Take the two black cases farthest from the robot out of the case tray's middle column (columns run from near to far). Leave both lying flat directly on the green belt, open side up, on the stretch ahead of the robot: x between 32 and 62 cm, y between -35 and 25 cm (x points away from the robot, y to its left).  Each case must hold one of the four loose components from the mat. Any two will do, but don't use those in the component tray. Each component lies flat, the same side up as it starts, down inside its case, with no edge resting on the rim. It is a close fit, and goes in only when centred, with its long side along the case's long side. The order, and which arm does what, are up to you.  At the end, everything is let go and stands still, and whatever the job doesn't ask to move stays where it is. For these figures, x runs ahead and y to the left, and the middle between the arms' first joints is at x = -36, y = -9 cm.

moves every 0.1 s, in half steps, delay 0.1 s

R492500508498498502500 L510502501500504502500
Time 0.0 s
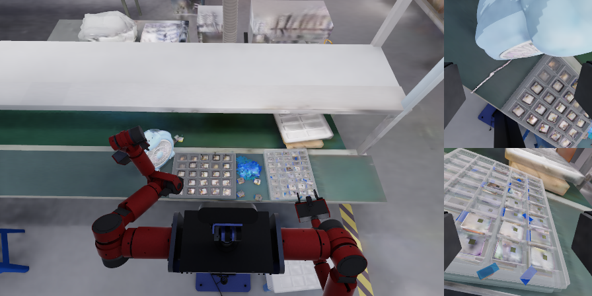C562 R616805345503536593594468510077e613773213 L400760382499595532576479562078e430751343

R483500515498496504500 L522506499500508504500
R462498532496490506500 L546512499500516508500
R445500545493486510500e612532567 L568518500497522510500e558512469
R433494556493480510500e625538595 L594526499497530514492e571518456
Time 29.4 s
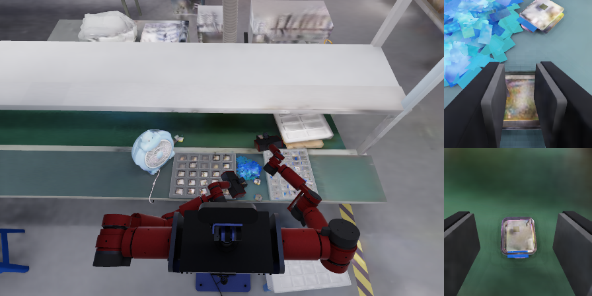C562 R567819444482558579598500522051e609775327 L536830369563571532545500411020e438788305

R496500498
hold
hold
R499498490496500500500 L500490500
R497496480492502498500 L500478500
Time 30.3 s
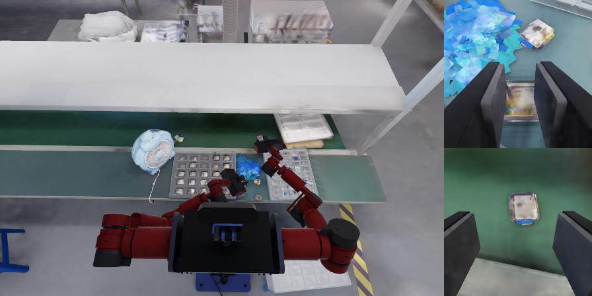C562 R566816429491572569599500514051e609776326 L534819369563571532545500411024e437788307

R474486390462516500500 L420476525500500500515
R474492388460518500500 L398484534500500500513
R474498388460520502500e448502497 L398490534500500500514
R472506388460522504500e444506493 L408492531500498500511e456514499
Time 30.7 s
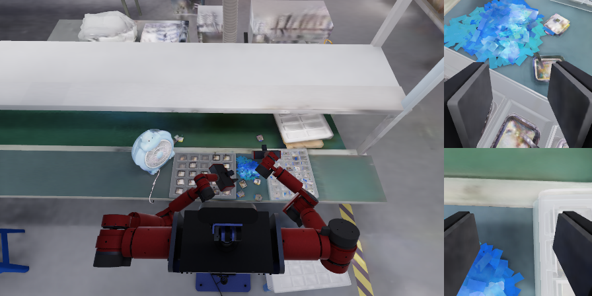C562 R563815408499588548600501500051e604776326 L518815374563571531544500410043e429791308

R470518390458522506500 L426494526500498500509e470510496
R474522400460520504500 L445496519500500500506
R479524413466518504500 L461498514
R482524425472514504500 L475498509
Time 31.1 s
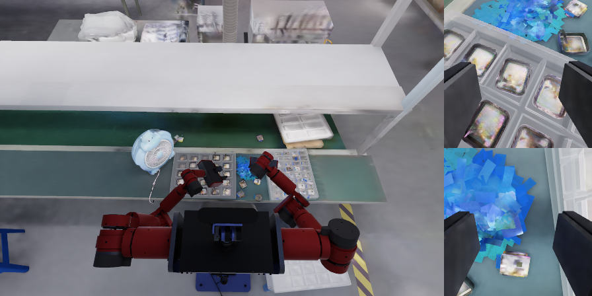C562 R558819385502598519599501483051e595777324 L503814379563571531545500410055e422793309

R487522441476512505500 L490500503
R489518453480510503500
R494512470488506501500
R495506482494504502500
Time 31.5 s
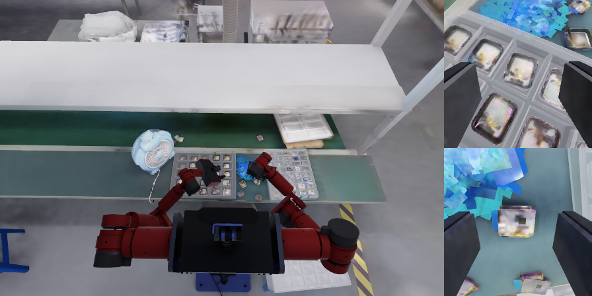C562 R556823374501600502597500475051e592778322 L501813380563571531545500411055e420793309

R499504490
hold
hold
hold
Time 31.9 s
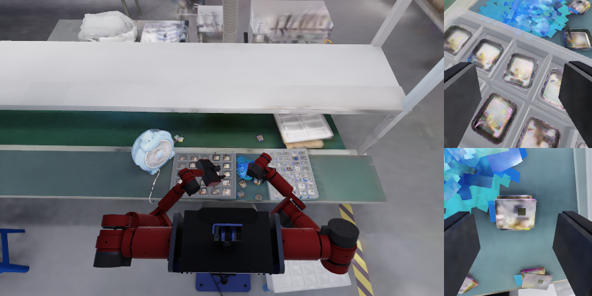C562 R556824372500600500596500473051e591779321 L501813380563571531545500411055e420793309

R500514502
R498528502
R500534498
R502534498
R502526498
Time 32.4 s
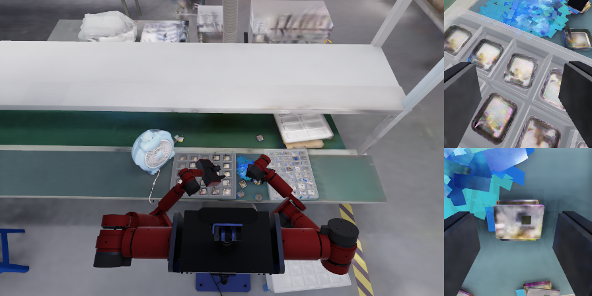C562 R555830372500600500596500473051e592780320 L501813380563571531545500411055e420793309

R502516498
R502508500
hold
R500500500500502500479
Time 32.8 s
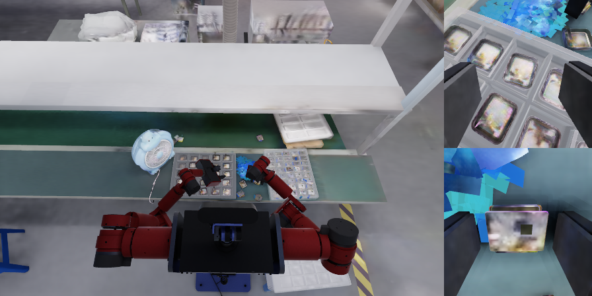C562 R555832372500600500596500473051e592781319 L501813380563571531545500411055e420793309

R500500500500502500479
R500500500500500500493
R500500500500500500494
R500500500500500500494
R500500500500500500494
R500500500500500500504
hold
R500488500
R500476500
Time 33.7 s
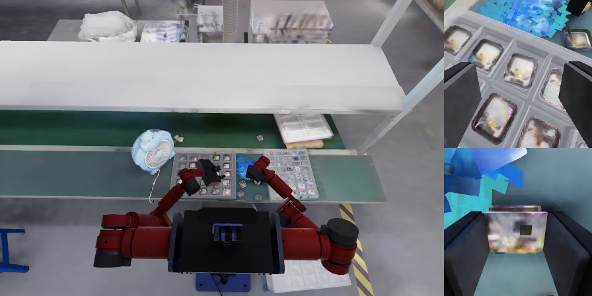C562 R555832372500600500596500473036e591781319 L501813380563571531545500411055e420793309

R488464499500510500500
R476456497500518500500
R454464491502534500490
R439476486502548500490
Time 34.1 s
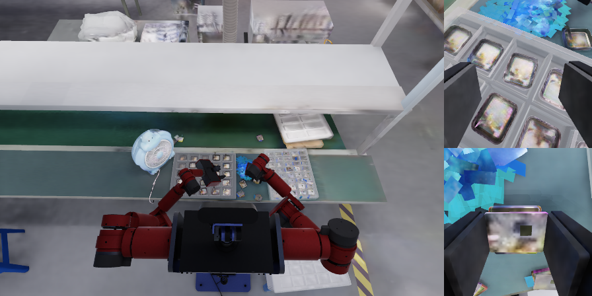C562 R552825371501600500592499461036e588779321 L501813380563571531545500411055e420793309

R429480480500554502504
R425480482500558502500
R431482482500550500500
R441484485500542500500
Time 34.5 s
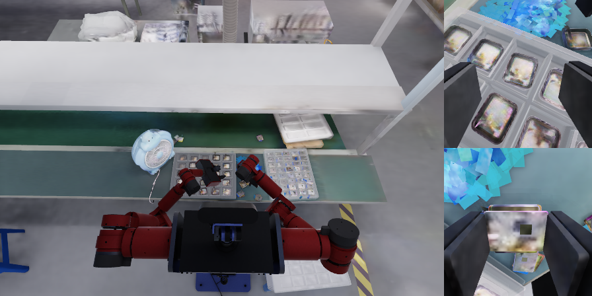C562 R538821368501600500568499427036e576775319 L501813380563571531545500411055e420793309

R453488487500534502500
R465490490500526502500
R476494495500518500500e496488508
R484494497500510500500e505490512
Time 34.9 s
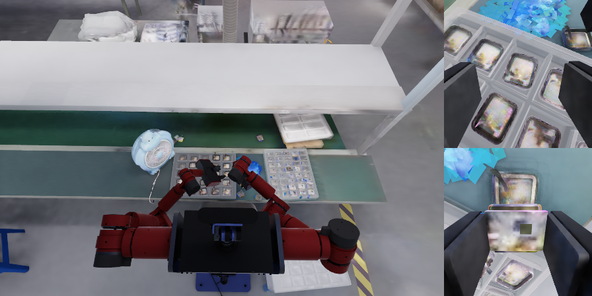C562 R529818365500600499548500412036e569772317 L501813380563571531545500411055e420793309

hold
hold
hold
hold
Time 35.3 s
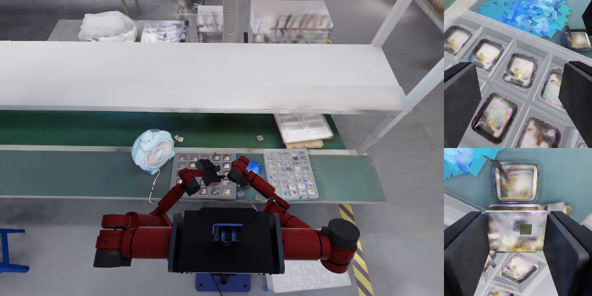C562 R528818365500600500545500411036e570771319 L501813380563571531545500411055e420793309

R508510504
R514518507
R525532511
R533544516
R524540509
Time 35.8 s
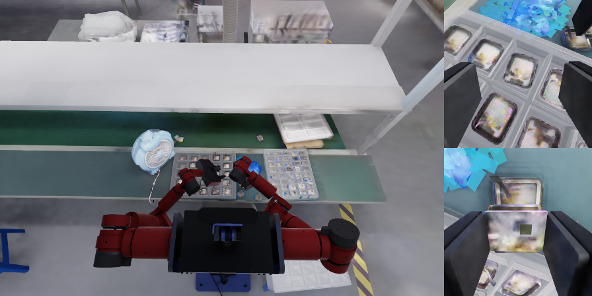C562 R532823367500600500545500411036e573773319 L501813380563571531545500411055e420793309

R510532501e522508503
R502520498e518504507
R506512502
R502508502
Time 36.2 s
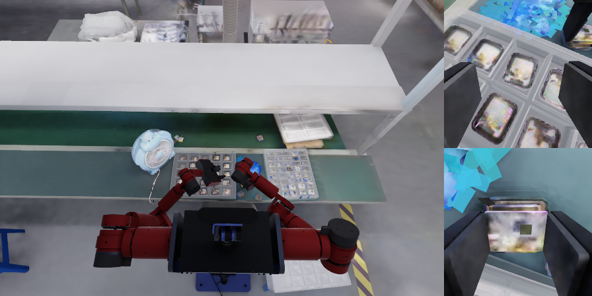C562 R534828368500600500545500411036e576775319 L501813380563571531545500411055e420793309

R500508500
R500508500
R500508500
R500504498
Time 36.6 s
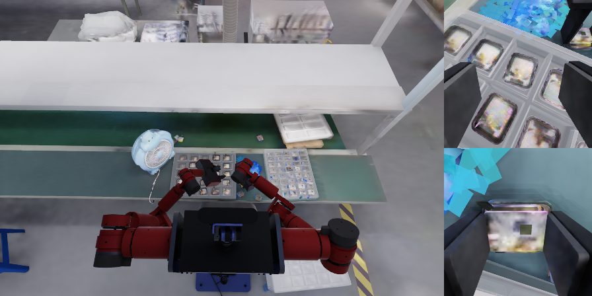C562 R534830368500600500545500411036e577775319 L501813380563571531545500411055e420793309

Re510500505
Re510500507
hold
hold
